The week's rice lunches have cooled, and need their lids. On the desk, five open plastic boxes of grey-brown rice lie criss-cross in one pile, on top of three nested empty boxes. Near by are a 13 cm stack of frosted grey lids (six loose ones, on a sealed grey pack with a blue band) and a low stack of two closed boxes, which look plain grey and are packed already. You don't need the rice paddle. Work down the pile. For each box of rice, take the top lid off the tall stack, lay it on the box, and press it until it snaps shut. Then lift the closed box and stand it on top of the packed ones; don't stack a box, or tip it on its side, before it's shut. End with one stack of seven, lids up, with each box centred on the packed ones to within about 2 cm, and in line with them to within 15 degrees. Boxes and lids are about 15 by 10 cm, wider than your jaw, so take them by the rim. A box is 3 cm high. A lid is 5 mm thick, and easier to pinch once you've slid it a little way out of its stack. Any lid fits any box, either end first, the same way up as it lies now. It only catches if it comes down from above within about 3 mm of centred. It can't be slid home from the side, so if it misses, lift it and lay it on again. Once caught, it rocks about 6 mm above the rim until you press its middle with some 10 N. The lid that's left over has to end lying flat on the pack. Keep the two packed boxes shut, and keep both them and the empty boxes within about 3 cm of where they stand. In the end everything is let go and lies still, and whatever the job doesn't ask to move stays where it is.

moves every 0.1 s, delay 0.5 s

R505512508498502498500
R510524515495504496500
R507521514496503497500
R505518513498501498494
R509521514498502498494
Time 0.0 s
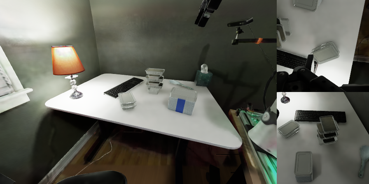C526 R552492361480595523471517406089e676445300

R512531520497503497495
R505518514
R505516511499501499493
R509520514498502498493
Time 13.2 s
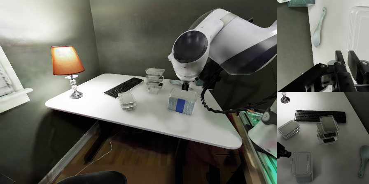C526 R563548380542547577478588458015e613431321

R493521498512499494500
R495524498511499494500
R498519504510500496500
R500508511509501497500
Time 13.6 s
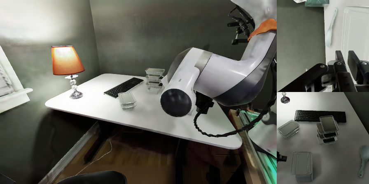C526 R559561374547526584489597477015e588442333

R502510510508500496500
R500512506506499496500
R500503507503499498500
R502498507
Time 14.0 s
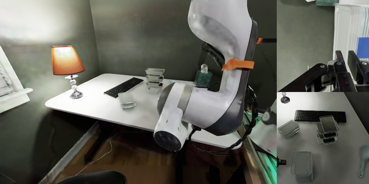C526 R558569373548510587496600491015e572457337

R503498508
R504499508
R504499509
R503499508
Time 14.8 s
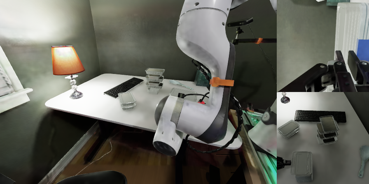C526 R560572379548500588501600500015e566463338

R500499501500500500486
R500499501500500500486
R500499501500500500488
hold
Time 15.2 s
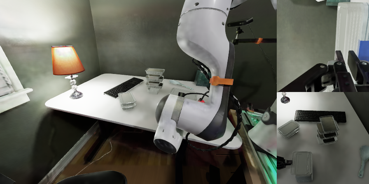C526 R561572380548500588501600499015e567463339

R500492502
R499485502499499501500
R496475509497498502500
R495472516494498503499
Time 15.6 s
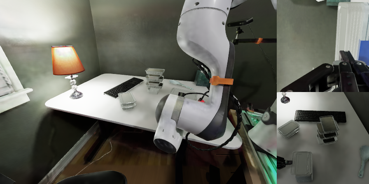C526 R561572380548500588501600499002e567462339

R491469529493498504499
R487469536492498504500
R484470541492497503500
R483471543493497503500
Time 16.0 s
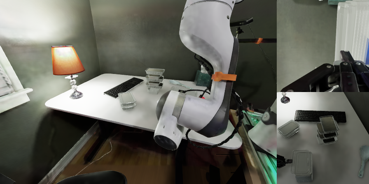C526 R560567381547502588500600498001e573456338

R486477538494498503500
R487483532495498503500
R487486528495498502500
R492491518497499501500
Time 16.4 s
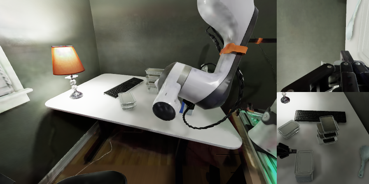C526 R554553395544514589495599487000e587444337

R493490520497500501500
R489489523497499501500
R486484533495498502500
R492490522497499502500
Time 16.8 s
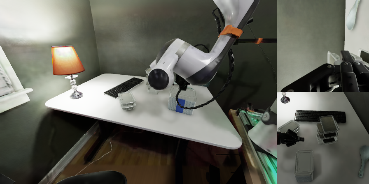C526 R548545409540523589492597479000e596438337

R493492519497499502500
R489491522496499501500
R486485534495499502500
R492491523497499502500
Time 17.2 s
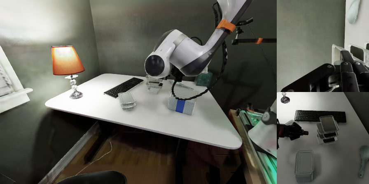C526 R544540419538528588490596474000e600436337

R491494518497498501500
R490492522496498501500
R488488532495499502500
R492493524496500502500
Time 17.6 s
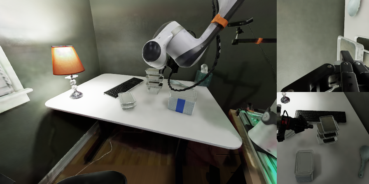C526 R540535429536534587488594468000e602435338

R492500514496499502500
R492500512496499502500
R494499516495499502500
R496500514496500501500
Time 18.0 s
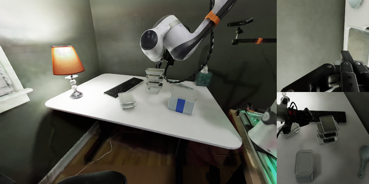C526 R537532439533539586487592463000e603436340

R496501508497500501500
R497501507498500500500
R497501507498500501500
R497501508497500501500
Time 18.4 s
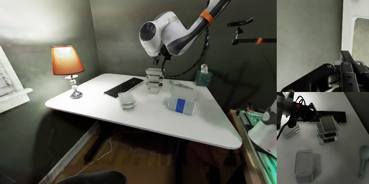C526 R534531445530545584486589458001e603436342

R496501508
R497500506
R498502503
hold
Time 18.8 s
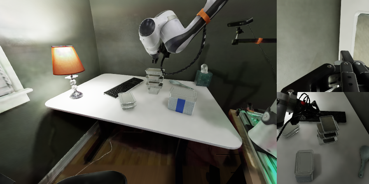C526 R533531448529548583485588455001e603437344

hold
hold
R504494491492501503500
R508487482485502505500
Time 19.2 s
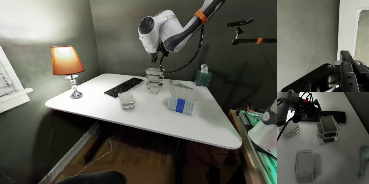C526 R532531450528549582485587453001e603437345

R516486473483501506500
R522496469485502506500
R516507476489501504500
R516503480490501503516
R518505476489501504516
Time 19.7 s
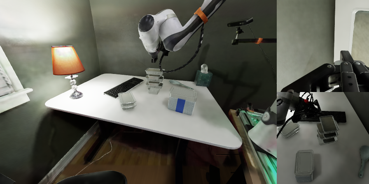C526 R532529447528559576481581444001e606436343

R520506473489501505515
R521505474490501505519
R521509474488501504513
R520509474488501505510
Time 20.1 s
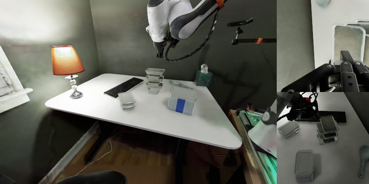C526 R539528437525572564475569432003e615431334

R521507474489501505514
R522509472489501505513
R521510473489501505513
R520509474489501506505
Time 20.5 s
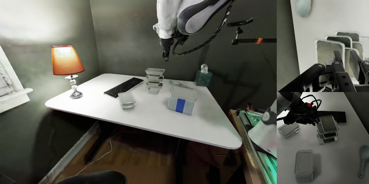C526 R548532426522583551469555422028e622429327

R520510472488501506500
R519510475489501505500
R517508480490501505518
R513507483491501504518
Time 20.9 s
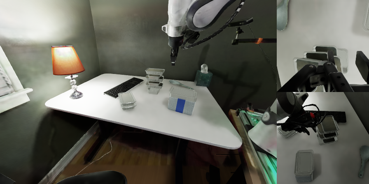C526 R557535415517592536464540416044e630428320

R511505485492501504515
R509504487494501503506
R507503490495500503500
R506503492495500503500
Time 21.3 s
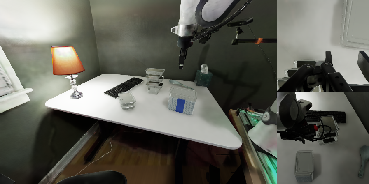C526 R564539406510597522460524411045e637429315

R505503493494501503500
R504502493494501503500
R504502494494500503500
R504502494494500503500
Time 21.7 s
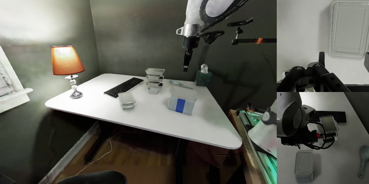C526 R568541401506599512458514410060e641429313

R504502494495501502500
R502500497
R500500498
hold
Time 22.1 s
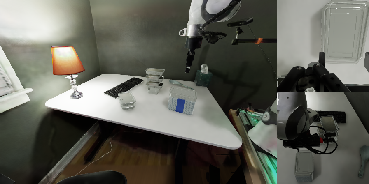C526 R570542398502600504457505410060e643429314

hold
hold
R500514504498500502500
R499528509496500503500
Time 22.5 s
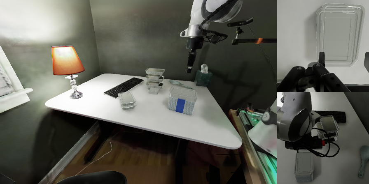C526 R571543397501600500456500410060e643429315

R499530512496500502500
R497529511497500501500
R496527509498500502500
R499528509
R499526507499500501500
R498520503498499501500
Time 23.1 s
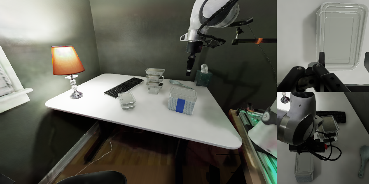C526 R571552400498600495456495410060e639429320

R498519504
R499515505
R498510502500500501500
R499508501
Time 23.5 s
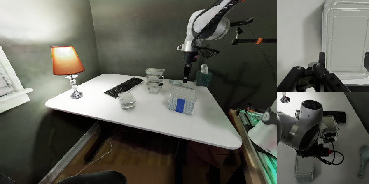C526 R571562403497600493456492411060e631429328

R500510501
R500510501499500500500
R499507501
R499506502
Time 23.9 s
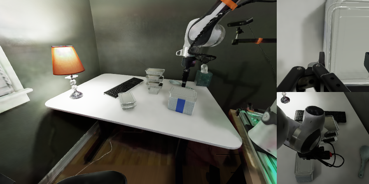C526 R570568403496600491457490410060e626429333

R499507502
R499507501
R500504501
hold
